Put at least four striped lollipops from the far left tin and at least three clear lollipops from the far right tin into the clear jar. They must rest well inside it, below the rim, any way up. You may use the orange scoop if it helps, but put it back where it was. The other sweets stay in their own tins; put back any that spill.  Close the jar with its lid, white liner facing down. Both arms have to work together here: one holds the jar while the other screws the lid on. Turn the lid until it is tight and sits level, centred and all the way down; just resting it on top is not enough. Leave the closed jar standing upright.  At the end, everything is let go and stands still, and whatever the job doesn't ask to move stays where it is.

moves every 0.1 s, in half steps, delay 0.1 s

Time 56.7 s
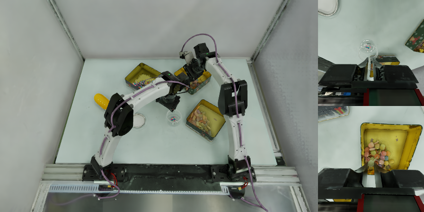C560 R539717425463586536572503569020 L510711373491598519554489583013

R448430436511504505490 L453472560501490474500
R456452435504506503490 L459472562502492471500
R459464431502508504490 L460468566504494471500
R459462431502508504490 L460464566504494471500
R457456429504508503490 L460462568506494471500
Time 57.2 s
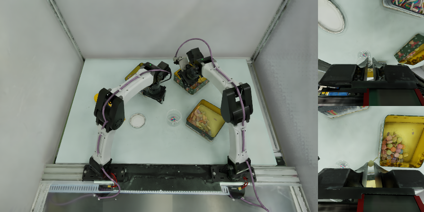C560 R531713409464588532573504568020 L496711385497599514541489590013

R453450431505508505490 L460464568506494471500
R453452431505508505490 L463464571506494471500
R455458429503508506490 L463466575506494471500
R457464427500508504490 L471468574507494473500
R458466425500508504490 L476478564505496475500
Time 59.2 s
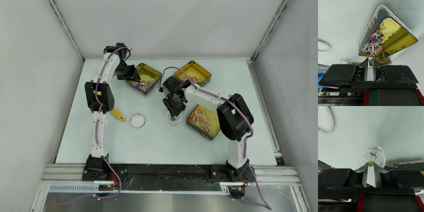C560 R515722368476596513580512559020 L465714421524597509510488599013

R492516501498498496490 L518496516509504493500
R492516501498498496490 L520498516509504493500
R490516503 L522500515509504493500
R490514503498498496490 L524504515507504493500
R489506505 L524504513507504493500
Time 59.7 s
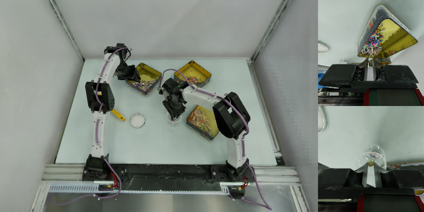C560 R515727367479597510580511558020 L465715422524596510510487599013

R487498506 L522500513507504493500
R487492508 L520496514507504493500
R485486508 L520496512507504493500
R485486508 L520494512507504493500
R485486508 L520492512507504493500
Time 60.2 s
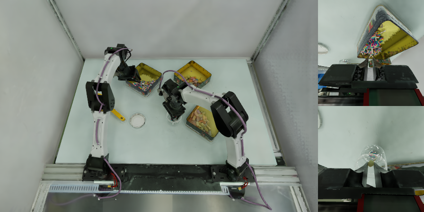C560 R515729367480598509581511558020 L465716422524596510510487599013

R487488508 L517494510507502493500
R493492505 L513494506505502495500
L510496503
R504502498 L506492501
R504502498 L504492500
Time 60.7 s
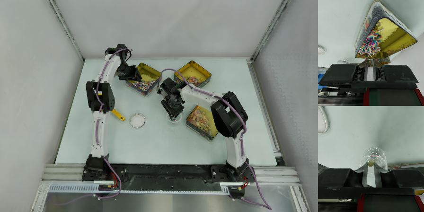C560 R513727368479597510580511559020 L467717424527595513510484598013

L502492498
L500492498
L500494498
L498494498
L498492498
L498490500
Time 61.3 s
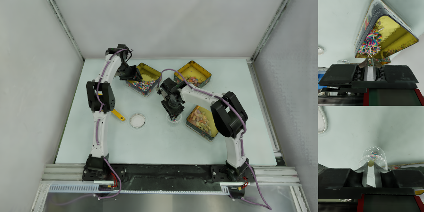C560 R513727368479597510580511559020 L467717423527595512510485598013

L498490500
L498490500
L498490500
L498490500
L498490500
L498492500
L498494500
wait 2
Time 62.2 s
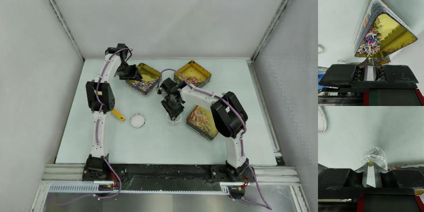C560 R514727368480597510580511559020 L467715424528595513510484598013

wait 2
R500500500500500500514 L500508500
R500500500500500500509 L502512500496500500500
R500472500507500505508 L504516500
R500442500513500510500 L506520499
R502414504520500516500 L506526503
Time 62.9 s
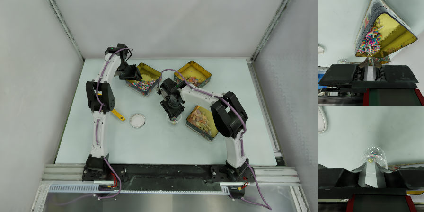C560 R514727367480597510580511559029 L467715423528595513510484598013

R499384510527500521500 L508528503496502500500
R498392514527500521500 L508530503
R514416534524498511500 L506532503
R531442555521498503500 L507536505
R536460564518496498500 L507536505
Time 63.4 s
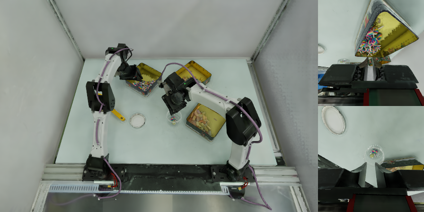C560 R514712368471593521579511561029 L468715423528595513510484598013

R543462585520496496500 L507540505494502501500
R540464594521494493500 L509542505494502501500
R540476596519492490500 L509542505494502501500
R544488595516492486500 L508546503492502501500
R548492595516490484500 L508546503492502501500
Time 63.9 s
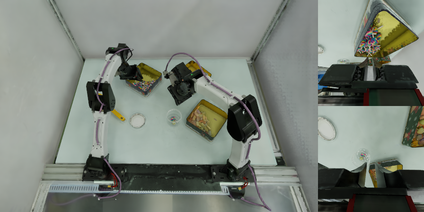C560 R522708382473592529579503562029 L468716424528595513511484598013

R548488593516490486500 L506548501492502501500
R548484595518490486500 L506548499492500501500
R548482597518490486500 L506546499492502501500
R546482595518492486500 L506548499490502501500
R548486595516492486500 L508550499490502501500
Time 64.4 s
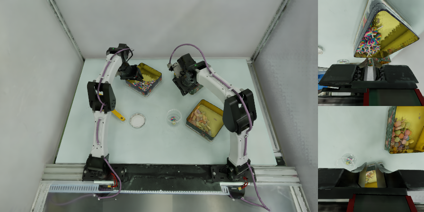C560 R531708399480591536576491564029 L469716424528595513511484598013

R550488594516492486500 L508552499490502501500
R550490592516492486500 L508550497490502501500
R545498583515492488500 L508546497492502501500
R537504570513492490500 L508546499492502501500
R530508559511494493500 L506548499492502501500
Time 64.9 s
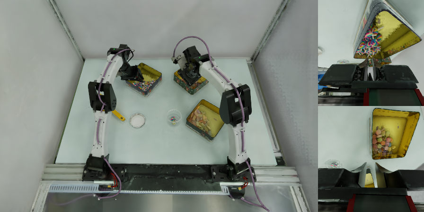C560 R539709413485590541574483565029 L469718424528595512511485598013

R520502550509494495500 L506548499492500501500
R512500547512496497500 L506548499492500501500
R508498545512498500500 L506548499492502501500
R507498539512498500500 L506550499492502501500
R507500539512498502500 L506550499492502501500
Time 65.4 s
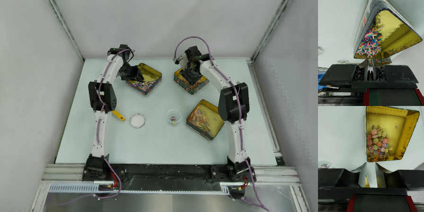C560 R542713416487591540572481567029 L469718424528595511512485598013

R507502539510498503500 L506550501492500501500
R507506539510500503500 L506550501492500501500
R506510535508500501500 L506550501492502501500
R504506534508498501500 L506550501492502501500
R502498530510498503500 L506548501492502501500
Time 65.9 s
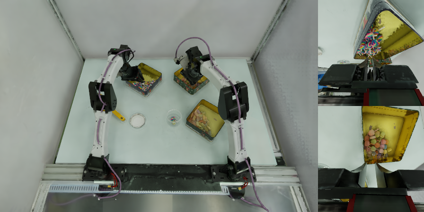C560 R543715418488591540572480567029 L470719424527596511512486598013

R500490530510498503500 L504540500494500501500
R500488530510500503500 L504520500
R501488526510500503500
R501488526510500503500 L500496502
R501488524508498503500
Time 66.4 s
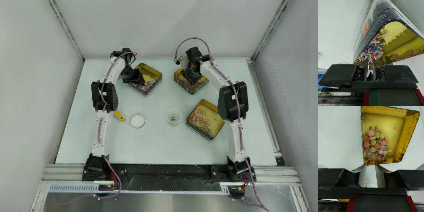C560 R543716419487590541572480567029 L470725424527596508512489599013

R500490518506498501500 L500496498
R498492512 L498496498
R497496506 L498496498
L500494498
R498502498 L500494498
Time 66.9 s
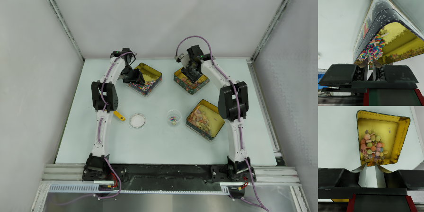C560 R544714423487589544572477566029 L470726424527596508512489599013

R498502496 L498494498
L498494498
L500494498
L500494498
L500494498
L500496498
L498496498
L500496500
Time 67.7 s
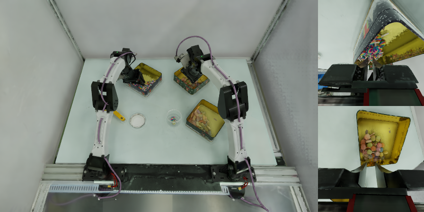C560 R544714423487589544572477566029 L470726424527596507512489599013

L500494502
L500494502
L500494502
L500494502
L500496502
L500494504
L500494504
R502512500498502500500 L499496504502500500487
R504526501496502499500 L500496504502500500487
R504536503494502499500 L500496504502500500493
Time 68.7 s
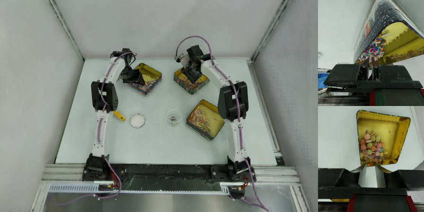C560 R544715423487589544571477566029 L470725423527596507512489599004

R504546503492502497500 L500496502
R503548506492502497500 L500498502
R505540507494502499500
R503528512 L502490500
R504520514498502500500 L504478500504502500497
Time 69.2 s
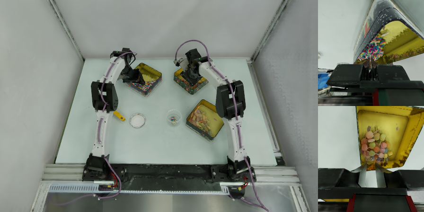C560 R544723422489591539571480567029 L470725424527596508512489599004

R504518516 L504466500506502499497
R504520516 L505466495506502499497
R505518511500502500500 L505468495
R504512514 L505472495504502500497
R503512512500502500500 L503482494502502500497
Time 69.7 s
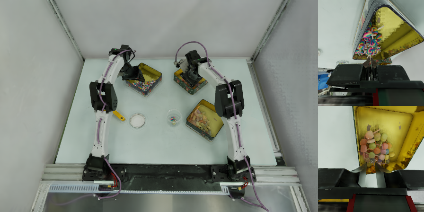C560 R545726422490592537571481567029 L471718424528595512512484598004

R503512512 L503486496
R504508514 L501484496504502500497
R503506512 L501482496
R503508512 L501480496506502499497
R501508512 L504488498
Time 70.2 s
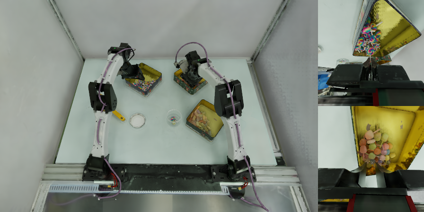C560 R545728423490592537572481567029 L471715424528595514512482598004

R501508512 L503502496
R501508510 L504514498
R503508510 L504518498
R503506510 L504518498
R503508510 L504518498
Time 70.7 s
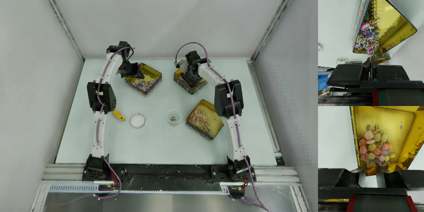C560 R545728423490592537572481567029 L471712424528595515512481597004

R501506508 L504516500
R501506506 L502510500
R500506504
R500506502
R502506500
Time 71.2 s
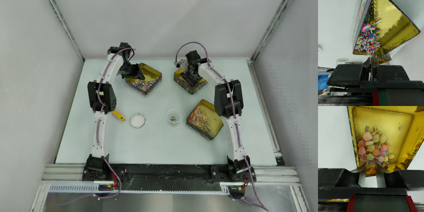C560 R545728424490592538572481567029 L471714424528595515513481597003

R500506500
R502506498
R502506498
R502506498
R502506498496500499471 L514480482
R502506498496500499471 L528460464
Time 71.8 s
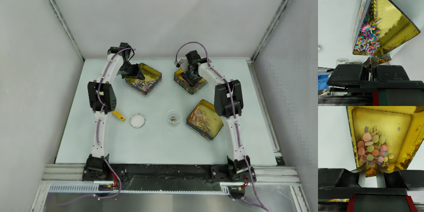C560 R545728424489592538572481567019 L471714424528595514513481597003

R502504498498500498481 L529456462
R503504492496500499481 L543456454504506503498
R503504490496500499481 L546472448505508507498
R503504490 L549492437501510512498
R503504490 L537502457501506510498
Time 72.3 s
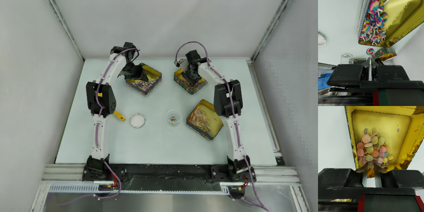C560 R545728425489592539572480567019 L478707414527595513519481596003

R503504490 L539502461503506510498
R503504490 L537506459505506511498
R503504490 L544508446504508514498
R503504490 L533502462505504511498
R503496490 L541498461507506509497
